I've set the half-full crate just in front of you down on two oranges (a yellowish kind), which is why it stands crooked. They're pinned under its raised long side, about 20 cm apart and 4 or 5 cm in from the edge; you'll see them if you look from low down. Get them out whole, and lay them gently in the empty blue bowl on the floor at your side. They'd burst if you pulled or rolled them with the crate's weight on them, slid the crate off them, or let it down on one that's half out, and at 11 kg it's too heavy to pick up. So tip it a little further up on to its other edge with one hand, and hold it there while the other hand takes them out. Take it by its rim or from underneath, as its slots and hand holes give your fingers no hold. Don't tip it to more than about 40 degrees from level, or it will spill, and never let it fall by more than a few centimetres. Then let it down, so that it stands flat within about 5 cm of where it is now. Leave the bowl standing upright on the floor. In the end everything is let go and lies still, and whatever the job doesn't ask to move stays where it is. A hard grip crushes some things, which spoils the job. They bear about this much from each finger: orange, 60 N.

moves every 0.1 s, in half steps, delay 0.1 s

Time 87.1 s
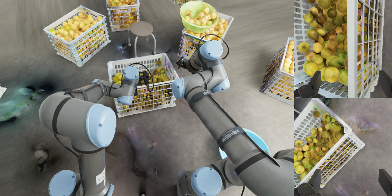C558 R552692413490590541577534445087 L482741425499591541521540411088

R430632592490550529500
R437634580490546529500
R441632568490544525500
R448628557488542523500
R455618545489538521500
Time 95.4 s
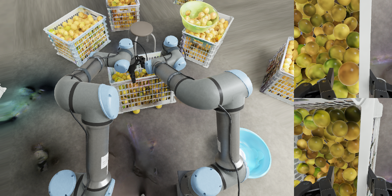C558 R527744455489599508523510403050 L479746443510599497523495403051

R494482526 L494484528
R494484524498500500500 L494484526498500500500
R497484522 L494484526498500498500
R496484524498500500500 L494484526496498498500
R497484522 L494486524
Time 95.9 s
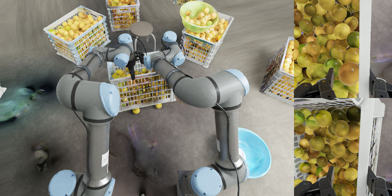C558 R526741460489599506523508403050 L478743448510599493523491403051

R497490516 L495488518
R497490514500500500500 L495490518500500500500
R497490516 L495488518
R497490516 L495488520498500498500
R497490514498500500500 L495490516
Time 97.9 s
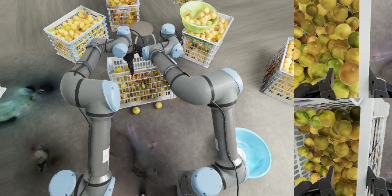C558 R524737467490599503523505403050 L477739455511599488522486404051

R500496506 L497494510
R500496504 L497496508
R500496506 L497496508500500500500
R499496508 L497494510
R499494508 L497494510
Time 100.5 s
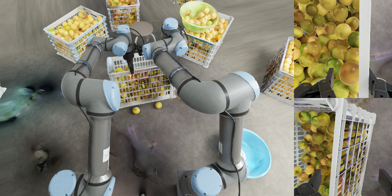C558 R528717453495599511536511408087 L477739456511598487522484404052

R503486484504494498500 L497496508
L497496508
L497496508
L497496508
L497496508
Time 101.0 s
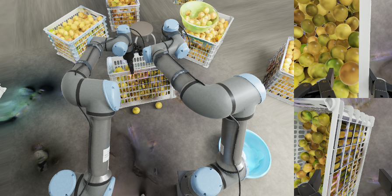C558 R528715451496599512539513409087 L477739456511598487522484404052

L497496508
L497496508
L497496508
R498506498500498500500 L497496508
R492524495500492502500 L497496508
R485550491500482506500 L497496508
R477580484501472510500 L497496508
R472604474501464512500 L497496508
R470618464503456514500 L497496508
R469626452505450516500 L497496508
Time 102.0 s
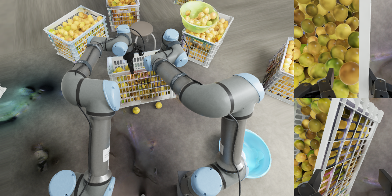C558 R523732446486598511557517420087 L477739456511598487522484404052

R470632438509446519500 L497496508
R473630422513444521500 L497496508
R476624408515440521500 L497496508
R483612397517440521500 L497496508
R487598391519442521500 L497496508
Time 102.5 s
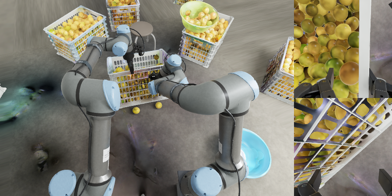C558 R516760428466593510582535455087 L477739456511598487522484404052

R491582385521446521500 L497496508
R495566387521448519500 L497496508
R499550390521454517500 L497496508
R502536402519460515500 L497496508
R503524416517468513500 L497496508
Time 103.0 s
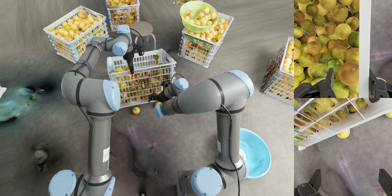C558 R515774403448585508585552496087 L477739456511598487522484404052

R502516438513476511500 L497496508
R503510460508486507500 L497496508
R501506482502494502500 L497496508
R502502496 L497496508
L497496508
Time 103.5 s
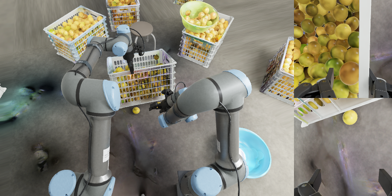C558 R515776395444582506583556508087 L477739456511598487522484404052

L497496508
L497496508
L497496508
L497496508
L497496508
L497496508
R498506506504500498500 L497496508
R487522521510496495500 L497496508
R471548542521492491500 L497496508
R456572561531488486500 L497496508
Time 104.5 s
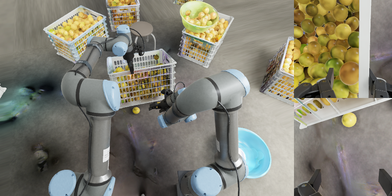C558 R513779399446583510584553513087 L477739456511598487522484404052

R443590574541488485500 L497496508
R431600582549486481500 L497496508
R423606579553488481500 L497496508
R419606569555488482500 L497496508
R422604555557492484500 L497496508
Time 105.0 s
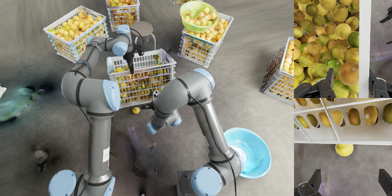C558 R498800416455581537587531537087 L477739456511598487522484404052

R429598538557492486500 L497496508
R441586518555496490500 L497496508
R456574501549498493500 L497496508
R469562490542500497500 L497496508
R481550483534502498500 L497496508
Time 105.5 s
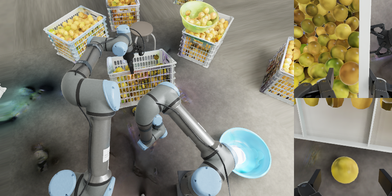C558 R486818421459563566588506548087 L477739456511598487522484404052

R491536481526502498500 L497496508
R497524484516502499500 L497496508
R501512492506500498500 L497496508
R498504496 L497496508
L497496508
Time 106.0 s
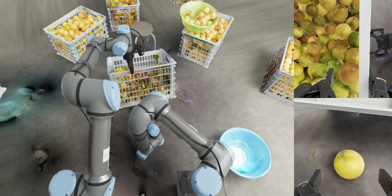C558 R485823419461555574588500547087 L477739456511598487522484404052

L497496508
L497496508
L497496508
L497496508
L497496508
L497496508
R495506508 L497496508
R493512516 L497496508
R488518523 L497496508
R491520521 L497496508
R491520521 L497496508
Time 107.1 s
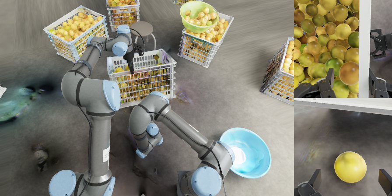C558 R482825422460555574588500547087 L477739456511598487522484404052

R491520521 L497496508
R491522521 L497496508
R491520521 L497496508
R491520521 L497496508
R491520521 L497496508
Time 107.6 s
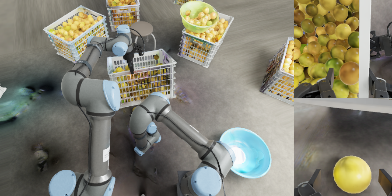C558 R480829426460555574588500547087 L477739456511598487522484404052

R495514514500500500460 L497496508
R500508506500500500460 L497496508
R504504500500500500460 L497496508
R502504500500500500460 L497496508
R502504500500500500460 L497496508
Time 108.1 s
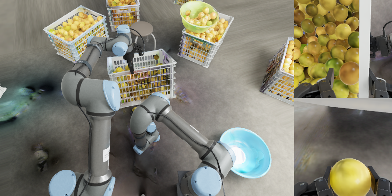C558 R479831428460555574588500547055 L477739456511598487522484404052

R502502500500500500460 L497496508
R502502500500500500460 L497496508
R502502500500500500460 L497496508
L497496508
L497496508
L497496508
L497496508
R511482485 L497496508
R520462469 L497496508
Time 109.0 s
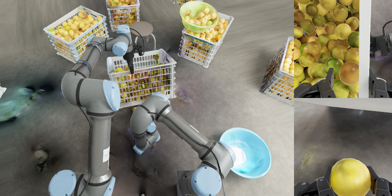C558 R479830428460554574588500547055 L477739456511598487522484404052

R542432447496500498490 L497496508
R550416437494500498490 L497496508
R571412432488500493490 L497496508
R576418437484500493490 L497496508
R586420439481500491490 L497496508
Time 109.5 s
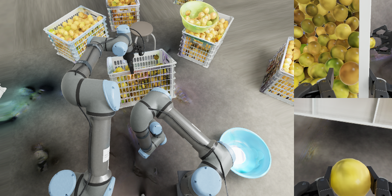C558 R493814414463561570588499547055 L477739456511598487522484404052

R588422440481500491490 L497496508
R588424440481500491490 L497496508
R588424440483500491490 L497496508
R588422440483500491490 L497496508
R588422438483500491490 L497496508
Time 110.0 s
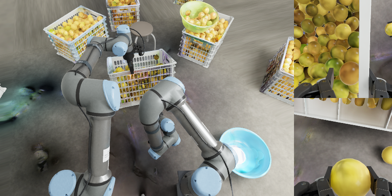C558 R513798400468573560588500547055 L477739456511598487522484404052

R588424440481500491490 L497496508
R588424440481500491490 L497496508
R588424440483500491490 L497496508
R586424439483500491490 L497496508
R571438449487500491490 L497496508
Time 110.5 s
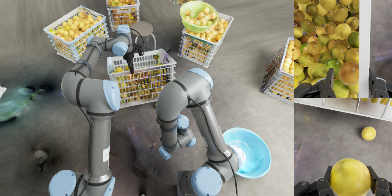C558 R533781386474584548588500547055 L477739456511598487522484404052

R557448460488500493490 L497496508
R529474478494498498490 L497496508
R512486493 L497496508
L497496508
L497496508
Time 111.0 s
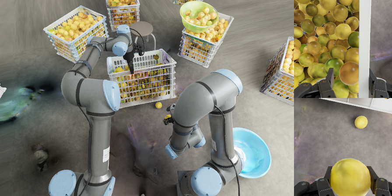C558 R541775381476587544588500548055 L477739456511598487522484404052

L497496508
L497496508
L497496508
L497496508
L497496508
L497496508
R506502502500504500490 L497496508
R527506510498510500490 L497496508
R559512522498520498490 L497496508
R594520532496530498490 L497496508
R624526538494540498490 L497496508
R654532538492548499490 L497496508
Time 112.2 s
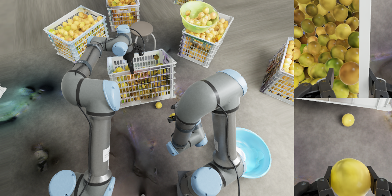C558 R555777387484588545595500533055 L477739456511598487522484404052

R680536530492554499490 L497496508
R703540515492560499490 L497496508
R723542498490564501490 L497496508
R736544479490568501490 L497496508
R741546455490570503490 L497496508
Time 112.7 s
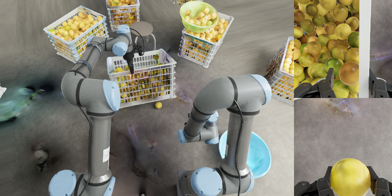C558 R601786390504591542599501486055 L477739456511598487522484404052

R741548429492570501490 L497496508
R732546407492568503490 L497496508
R720546388492566503490 L497496508
R701542375492564505490 L497496508
R679540365492560503490 L497496508
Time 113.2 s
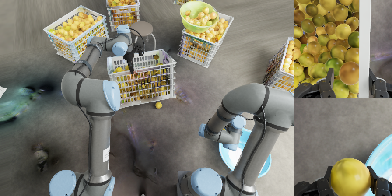C558 R652796369521593529578501438055 L477739456511598487522484404052

R653536366494554504490 L497496508
R624532374496546504490 L497496508
R597526390496538504490 L497496508
R568520416498528504490 L497496508
R540514446498518502490 L497496508
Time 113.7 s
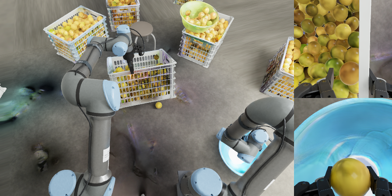C558 R679802343527595517553500415055 L477739456511598487522484404052

R516508475500508502490 L497496508
R503504492 L497496508
L497496508
L497496508
L497496508
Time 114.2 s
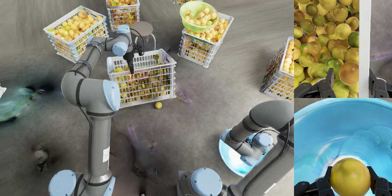C558 R681803340526595516550500413055 L477739456511598487522484404052

L497496508
L497496508
L497496508
L497496508
R500510500 L497496508
R502520500 L497496508
R502530500 L497496508
R502530500 L497496508
R502530500 L497496508
R502528500 L497496508
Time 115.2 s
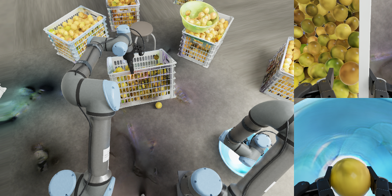C558 R682808340526595515550500413055 L477739456511598487522484404052

R502528500 L497496508
R500530500 L497496508
R502530502 L497496508
R500530502 L497496508
R502528502 L497496508
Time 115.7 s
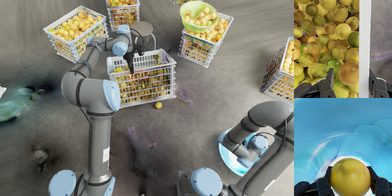C558 R682815340527595515550500413055 L477739456511598487522484404052

R500530500 L497496508
R500530500 L497496508
R500530500 L497496508
R500528500 L497496508
R500528500 L497496508
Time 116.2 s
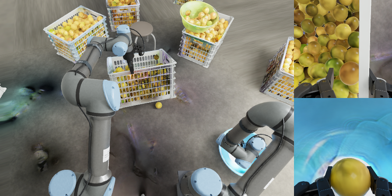C558 R682822340527595515550500413055 L477739456511598487522484404052

R500530500 L497496508
R500530502 L497496508
R500528502 L497496508
R498528500 L497496508
R500524500 L497496508
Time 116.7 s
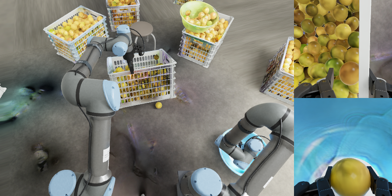C558 R682828340527595515550500413055 L477739456511598487522484404052

R500522500 L497496508
R500512502500500500533 L497496508
R500506502500500500533 L497496508
R500500502500500500533 L497496508
R500500502500500500526 L497496508
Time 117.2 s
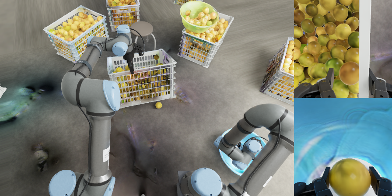C558 R682831340527595516550500413073 L477739456511598487522484404052

R498500500500500500514 L497496508
L497496508
L497496508
L497496508
L497496508
L497496508
L497496508
L497496508
L497496508
R500472500 L497496508
R500444500 L497496508
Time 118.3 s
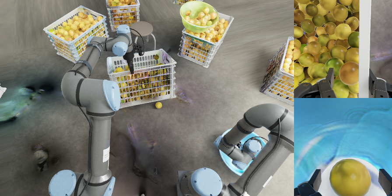C558 R682830340527595515550500413087 L477739456511598487522484404052

R498400504 L497496508
R493380508500498498500 L497496508
R475370520504490498500 L497496508
R458378531506484496500 L497496508
R435396546510476497500 L497496508
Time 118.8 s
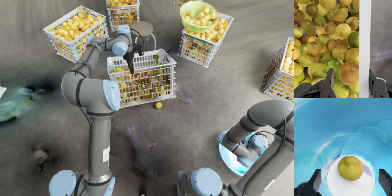C558 R678806342527595518554501416087 L477739456511598487522484404052

R422406555512472495500 L497496508
R414416561512470495500 L497496508
R412418562512470493500 L497496508
R427432551510474495500 L497496508
R439446542510478497500 L497496508
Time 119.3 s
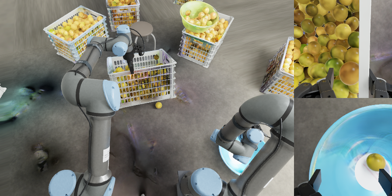C558 R659787355525591532571505430087 L477739456511598487522484404052

R471470522506488498500 L497496508
R487486511 L497496508
L497496508
L497496508
L497496508
